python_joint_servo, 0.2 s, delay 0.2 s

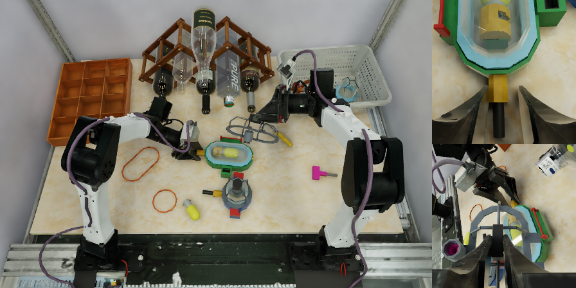R joints 4 98 66 -8 -70 2, 368 -125 187, 20 96 -21, 71 -29 -65, 12. L joints -18 118 68 -24 60 72, 333 58 19, -14 -87 -47, -99 16 -1, 34. Camera -153 -37 957, 48 4 -87, 0 -100 -4
right.servo_j([0.074, 1.717, 1.158, -0.146, -1.228, 0.032])
right.gripper.move(0.012)
left.servo_j([-0.321, 2.055, 1.194, -0.417, 1.048, 1.258])
left.gripper.move(0.034)

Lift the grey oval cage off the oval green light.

right.servo_j([-0.124, 1.552, 1.051, -0.283, -1.158, -0.164])
right.gripper.move(0.000)
left.servo_j([-0.298, 1.968, 1.295, -0.666, 1.029, 1.307])
